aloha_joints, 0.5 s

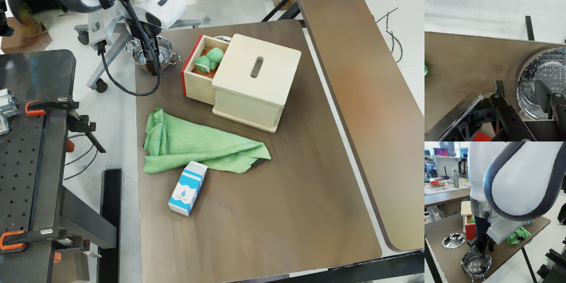R joints 26 42 2 -116 -6 159 23, 508 279 34, 0 0 -100, -17 99 0, 41. Camera 613 -237 624, 3 46 -89, 100 -6 0
[0.446, 0.731, 0.038, -2.027, -0.104, 2.767, 0.410, 0.47]

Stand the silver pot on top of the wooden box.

[0.450, 0.766, 0.032, -2.007, -0.107, 2.785, 0.416, 0.48]
